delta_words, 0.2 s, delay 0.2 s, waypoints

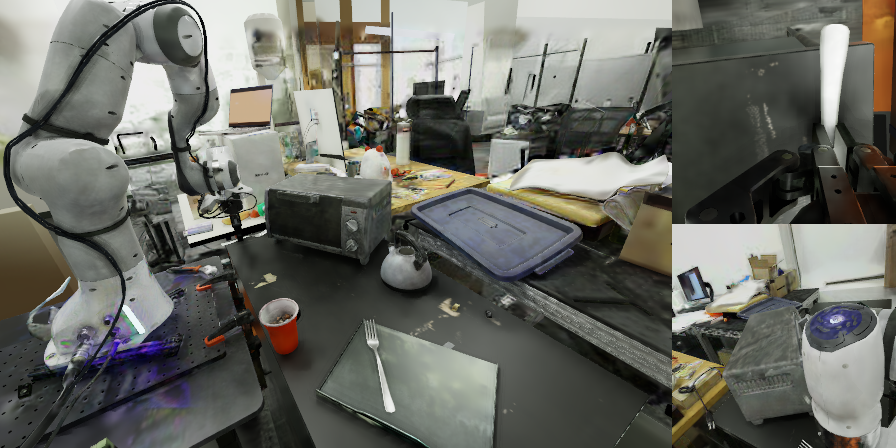R -413 472 954, 0 100 0, -39 0 92, 10. Camera 485, -3 42 91, 100 8 0

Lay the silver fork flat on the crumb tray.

R up 10 cw 1 close 10
